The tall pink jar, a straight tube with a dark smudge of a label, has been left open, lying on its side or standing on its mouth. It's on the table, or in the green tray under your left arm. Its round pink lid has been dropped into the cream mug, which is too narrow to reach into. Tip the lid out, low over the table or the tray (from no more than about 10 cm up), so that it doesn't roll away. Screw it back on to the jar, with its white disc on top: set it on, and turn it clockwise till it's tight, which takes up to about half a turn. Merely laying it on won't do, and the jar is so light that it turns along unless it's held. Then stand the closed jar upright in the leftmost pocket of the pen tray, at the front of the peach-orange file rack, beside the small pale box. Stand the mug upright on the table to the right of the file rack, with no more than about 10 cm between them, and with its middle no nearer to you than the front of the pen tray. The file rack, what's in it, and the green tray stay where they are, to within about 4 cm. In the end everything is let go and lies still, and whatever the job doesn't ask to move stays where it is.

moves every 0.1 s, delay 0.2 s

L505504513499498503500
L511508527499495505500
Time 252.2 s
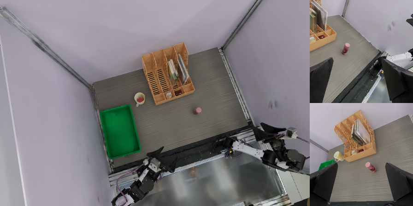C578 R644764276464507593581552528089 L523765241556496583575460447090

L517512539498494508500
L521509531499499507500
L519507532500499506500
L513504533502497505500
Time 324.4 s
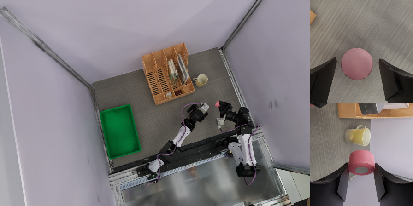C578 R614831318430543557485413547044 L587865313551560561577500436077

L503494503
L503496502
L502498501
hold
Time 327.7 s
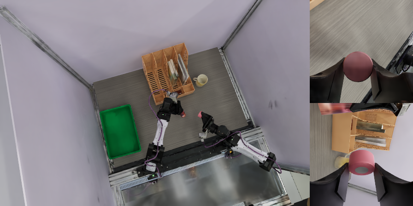C578 R581834299424529558478404518044 L549851314567563539574437475041

R476496492512507507490 L471481477481497484490
R480493492511506508490 L477481479483498485490
R476494488512504507490 L474480480482497484490
R477494489512505507490 L473480482481497483490
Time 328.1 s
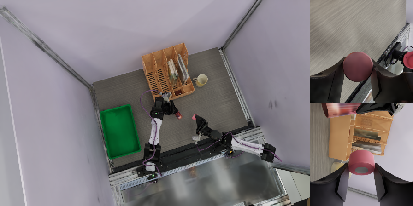C578 R569837294423526558476403511044 L539850311571561534567427490041

R481490490511504508490 L479483482483498485490
R477491487511503508490 L476486482480497484490
R476485487512503510490 L474490480477497482490
R478484488511503510490 L479491481479498484490
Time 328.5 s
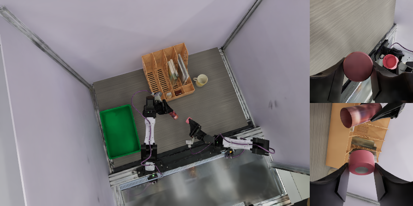C578 R560840289423521561474403501044 L528845311576557531559419504041

R473483485511502509490 L476490480478497482490
R470476485512502512490 L474487479478497482490
R474476487510502512490 L479486480482498483490
R473481488510501510490 L475484480480498481490
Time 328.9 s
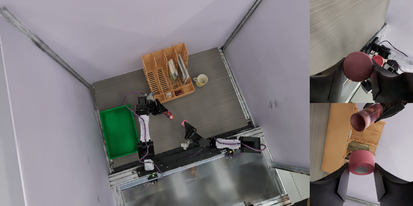C578 R552842285423516561474404492044 L520845310580554527550416520041

R477481492509502510490 L475484478480498480490
R479481494507502510490 L480484481482498482490
R480484496506501508490 L490486481486499485490
R483485499504501507490 L501486482490500488490
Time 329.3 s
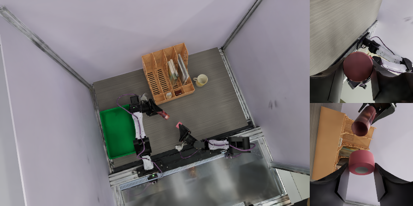C578 R542841282422509561476404483044 L510844309584549524540415533041

R483485501504501507490 L508485485493501490490
R489489501503501506490 L508486488495501491490
R493491504502501505490 L507487490496501492490
R495491505501501505490 L507487490496501492490
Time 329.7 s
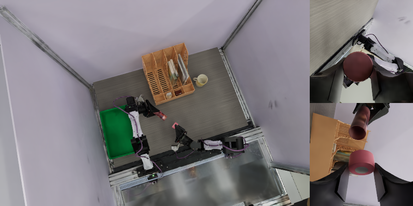C578 R536840282421505561478405479044 L508843307586547522536415538041

R493490506500501505490 L506488491496501493490
R492491507500501505490 L505491493497500495490
R493493507500500504490 L503494496498500497490
R493495507500500503490 L501497498
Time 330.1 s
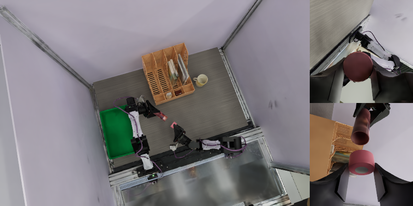C578 R535839283422503562479404479044 L510841306588543521532414540041

R494496505500499503490 L501499498
R495496502 L500500499
R497497500
R498496499
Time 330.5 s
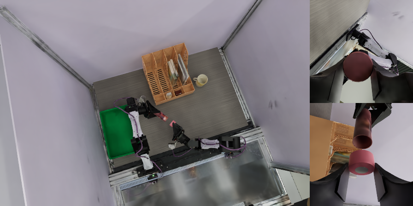C578 R533838285422503563480404479044 L510840305589541520531414541041

R499496500
R499496500
R499496500
R500496500
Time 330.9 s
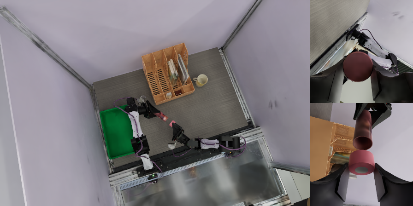C578 R533839285422503562480404479044 L510840305589541520531414541041

R500496500
R500497501
hold
hold
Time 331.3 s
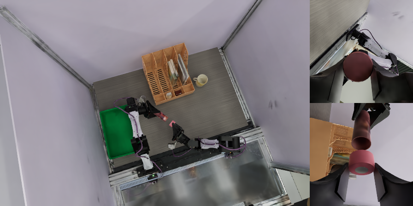C578 R533838285422501562482404479044 L510840305589541520531414541041

hold
hold
hold
hold
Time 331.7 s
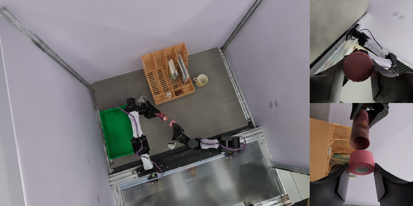C578 R533837285422501562483404479044 L510840305589541520530414541041

hold
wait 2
R493502502
R485503505
R481504509
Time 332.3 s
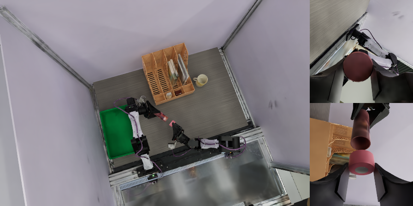C578 R532837285422501562483404479044 L510840305589541520531414541041

R482504511
R484503511
R484502511
R484503510
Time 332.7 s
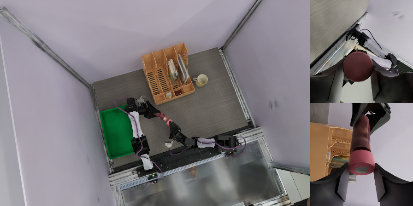C578 R527838288422499563484404479044 L510840305589541520531414541041

R484500509
R486500506
R490500503
R493499502
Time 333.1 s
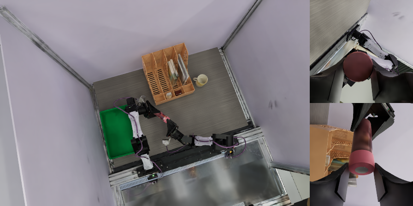C578 R523839292422501563483404479044 L510840305588542521531414540041

R494498501 L502499498
R495498501 L503499498
R495498501 L503499498
R495498501487498509490 L503499498
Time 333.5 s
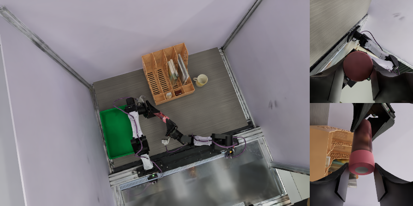C578 R522839292423501563482404480044 L509840306588542522532414540041

R495498501475498519490 L503499498
R496498501463499528490 L504498498
R497497501456499533490 L505498497
R499496500453499535490 L506497497498501498490
R499496500451499537490 L506496497498501497490
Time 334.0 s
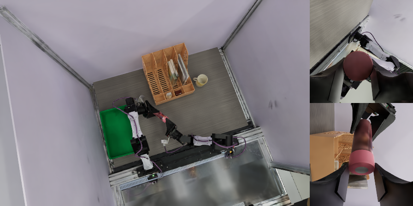C578 R521840292422501563500400502044 L508841306587543522533414539041

R500496500450499538490 L506496497498501497490
R500496500450499538490 L506496497498501498490
R500496500449499538490 L506496497498501498490
R500497500449499538490 L506497497498501498490
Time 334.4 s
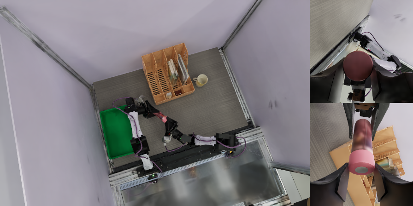C578 R521840292422502563532415542044 L508841306587543522533414540041

R500497500449499539490 L506497497498501498490
R500497499449499539490 L506496497498501498490
R501497499450500539490 L506496497498501498490
R503497497450500538490 L506496497498501498490
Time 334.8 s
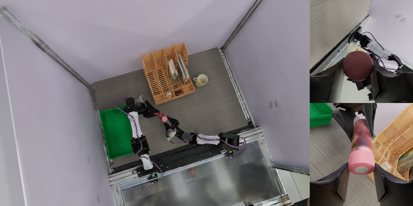C578 R520840293422502562555456571044 L508841306587543522533414540041

R504498496450500538490 L505497497
R504498496450499538490 L505497498
R504498496450499539490 L505497498
R504498496450499539490 L504497498
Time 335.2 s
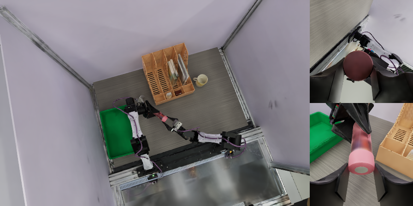C578 R520839293422503562562510578044 L508841306587543522533414540041

R504498496450500539490 L504497498
R504497497450500539490 L504496498
R504497497450500539490 L504496498
R503497497450500539490 L504496499
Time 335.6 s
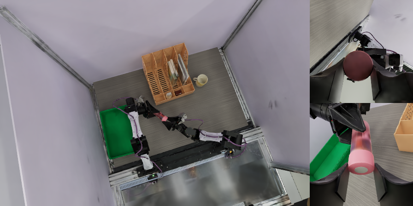C578 R520839293421503562551560562044 L508841306587544521533415540041

R503498498449501540490 L504497499
R503498499449501540490 L503497500
R503498499449501540490 L503497500
R504497500448501540490 L503496500
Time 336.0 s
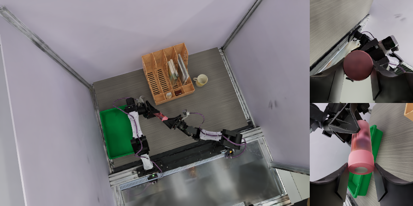C578 R520839292421503561525593528044 L509841305587544521533415542041

R505496500460501532490 L504494501503501496490
R506496501472501523490 L504494502503501496490
R509497499484502514490 L503494503504501496490
R512497497489502510490 L502494503504500496490
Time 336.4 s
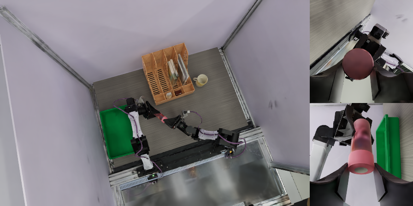C578 R519839292420503560499600493044 L509842304587546519534417544039

R513497498490502509490 L502494504505500496490
R514497496491502508490 L501494505505500496490
R515497495492502507490 L500494505505500496490
R515497495493502507490 L499494505505499496490
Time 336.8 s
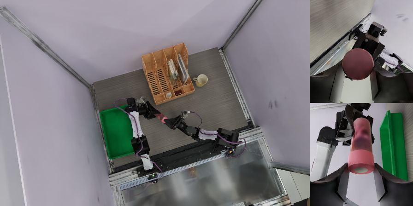C578 R520839291420502559496599490044 L510842304587546518535417544039

R514497497493503506490 L497494505505499496490
R512498498493503506490 L496495505504498497490
R512498498493503505490 L495495505504498497490
R512499498493503505490 L495496505503498497490
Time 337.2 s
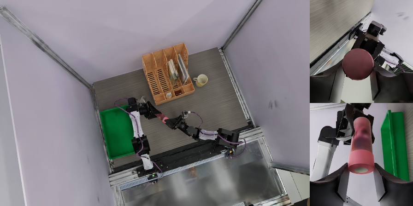C578 R521839291420501559494599490044 L511841304588545517534416543039

R511500498493503505490 L495497504503498498490
R510501498493502504490 L495499504
R507504497495501502490 L494501504
R504505497497501501490 L492502504501498502490
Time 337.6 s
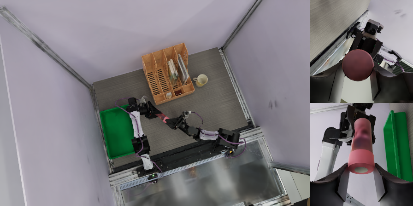C578 R522837291421500561490599487044 L512840304590541517531415542040

R502506496 L491503504501498504490
R501507496 L491504504501498504490
R501508496500499497490 L491505504501498505490
R500508496500499497490 L491505504501498505490
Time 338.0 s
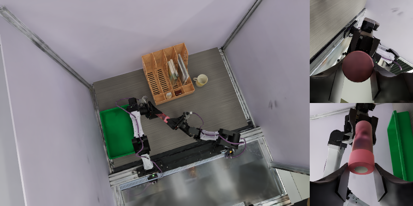C578 R523836292422499562486598484043 L513839304590539517529414542039

R500508496501498496490 L491505504501498505490
R500508496501498496490 L491505504502498505490
R500508496501498496490 L491505504502498505490
R500508496501498496490 L491505504502499505490
R498506502501498496490 L491505504502499505490
R495504509501498496490 L491505504502499505490
R496504509501499496529 L491505504501499505490
R495504508501499496529 L491505504502499505490
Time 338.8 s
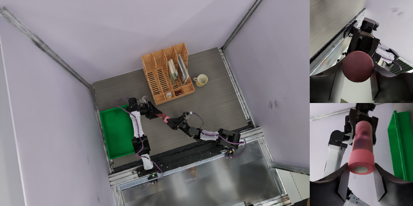C578 R523836292422499562486598484043 L513839304590539517529414542039

R495504506501499496528 L492505504502499505490
R495503505503499496500 L500507499499501505490
R496502505504499496500 L510508495496504504490
R496501505504499496500 L512508494495504504490
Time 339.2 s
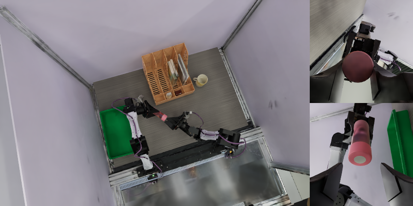C578 R523837292421501562486597481071 L507838307589538525527412539039

R496501505504500496500 L509507494495503504490
R495500504505507495500 L500507492496494503490
R494498503507514495500 L493505490496485501490
R496498504507520494500 L490503487497478500490
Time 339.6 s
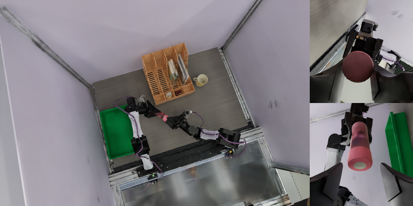C578 R523838294422502562489598482071 L511839306589541521531413539039

R498502503506524492500 L487496492500474500490
R501504507506528492500 L484495499503472501490
R504505511506530491500 L484498502502472500490
R506508511504524492500 L487502507501479500490
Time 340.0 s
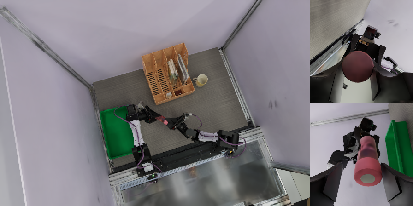C578 R521835293433501574490599490071 L510840298583542536523415547039

R507509510504522492500 L488502507501480499490
R507508509503521492500 L488502507501481500490
R505507506503520493500 L489505500500481499490
R503508502503519493500 L489500500501480500490
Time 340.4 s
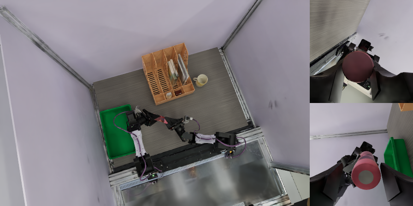C578 R521835296449500586493600496071 L508840297575542551514415551039

R505508502504519493500 L489499501502480500490
R505508503504519492500 L489501500502480500490
R505507502503516494500 L490502502501484500490
R505503501502511496500 L490502505501488500490
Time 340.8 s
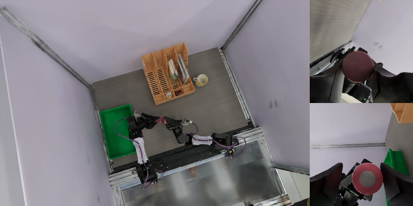C578 R521836297463499593498600500071 L507840294566543562506415553039

R505502499501507498500 L491503507501492500490
R504503498500504499500 L492505506501494500490
R502503497 L494506504501496500490
R501503496 L494506503501496500490
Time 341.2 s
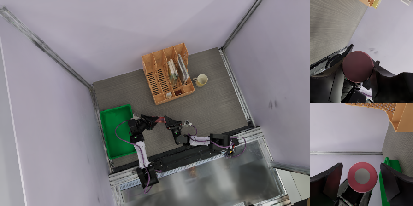C578 R522836298471499596500600501071 L506839295562542566502415552039

R500503496 L495504502
R499503497 L495502502
R499503499 L497500502
R500501501
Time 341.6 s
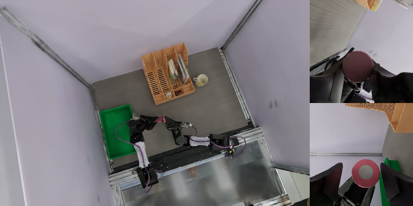C578 R522837297472499596501600501071 L505840295560542568500415552039

hold
hold
hold
hold
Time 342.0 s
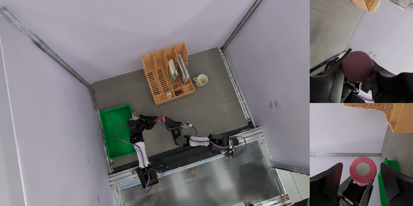C578 R522837297472499596501600501071 L505840296559541569500414551039

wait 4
R497500500
R494501499
R492502499
R494504499
R496507499
R498506498
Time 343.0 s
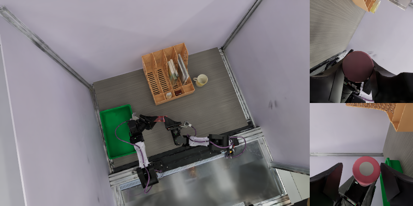C578 R520836297473499596499600501071 L505840296559541569500414551039

R498505499
R498505498
R498505498
R499505498
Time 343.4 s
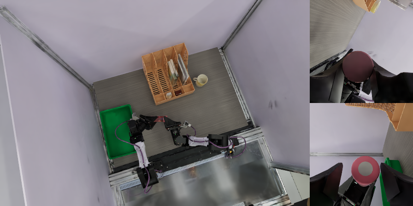C578 R520837297473499596500600501071 L505840296559542569500414552039

R499503499
hold
hold
hold
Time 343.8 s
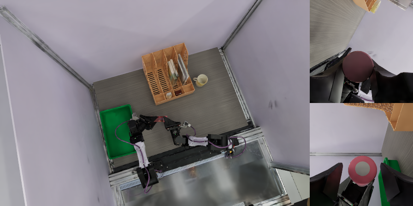C578 R520838297472499596500600501071 L505840295559542569500414552039

R500500499500500499460
R500500500500500499460
R500500500500500499460
R500499500500500500460
R500499500500500500460
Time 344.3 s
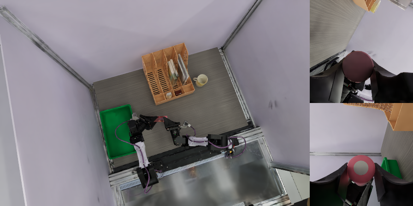C578 R520838296472499596501600501044 L505840295559542569500414552039

R500499500500500500460
L500501500500500500537
L500501500500500500537
L500501500500500500535
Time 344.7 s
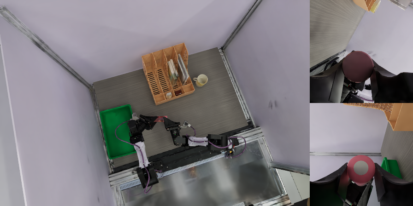C578 R520838296472499596501600501044 L505840295559542569500414552040

hold
R500497500
R500497500
R500497500
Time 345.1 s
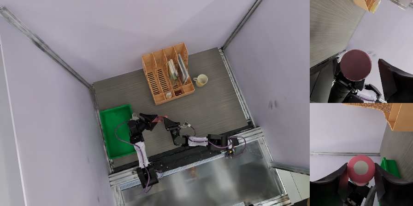C578 R520838296472500596503600501044 L505840295559542569500415552075

R500497500 L491494490
R500497500 L482488479
R500498500 L479484474
R497496506502498494490 L482479472503503504500
R494494513504495486490 L488477473505506508500
R492493519507493479490 L492479479507507515500
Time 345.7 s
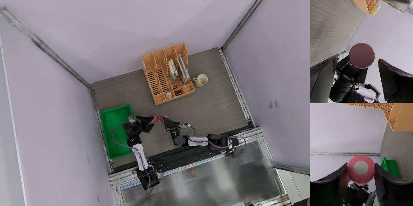C578 R519838296472500596505600502044 L497839289556544571499415553075

R492491523508491475490 L495480483509508520500
R494488525509491474490 L496484486510508524500
R494486521509489474490 L493488489510506527500
R494487519509488473490 L490490489509505528500
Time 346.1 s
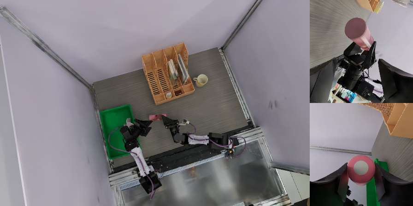C578 R518839302467501594524597507044 L495835284554547570514413547075

R495489518509488473490 L489490489508505529500
R498490519510488473490 L487489489508505530500
R500490519510488473490 L486489488507506530500
R502490519510488473490 L485490487506506530500
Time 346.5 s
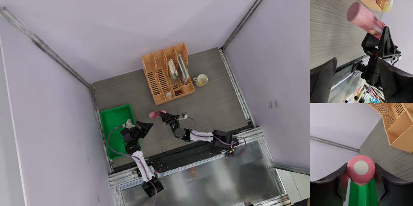C578 R516836308459504591546587517044 L493834281545553572538416538075

R503487519511487473490 L485490486505506530500
R505486519511487474490 L485490484505507531500
R507486518511486475490 L484489483505507531500
R509486518512486475490 L483488481504507531500
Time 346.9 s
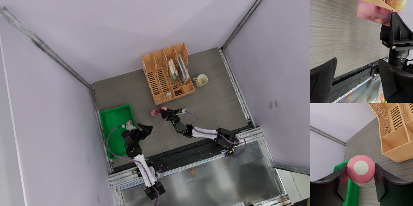C578 R517836313451509586565571529044 L490833276535559573561426530075

R510486517512486476490 L483487481503507531500
R512484516513485476490 L483487480502508531500
R513483516513485477490 L482487479501508531500
R515481515513484478490 L482487477500508530500
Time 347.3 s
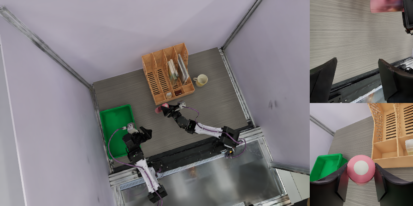C578 R520835319443516581575550543044 L487831271524564573580444522075

R516480515513484478490 L482486476500508530500
R517480513513484480490 L483486475499508529500
R515481511513485482490 L485486477499507526500
R514483508511486485490 L486487480498506523500
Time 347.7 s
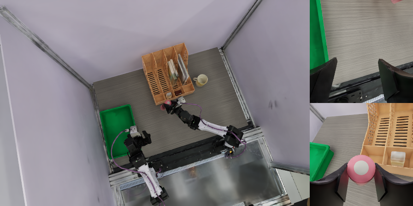C578 R525832324437522574577528557044 L483829264513568572594467514075

R509485505508490491490 L489490487498504516500
R508485504507491493490 L490490490498503513500
R507484504507493496490 L491490491499502511500
R508481506507493496490 L491488491500502512500
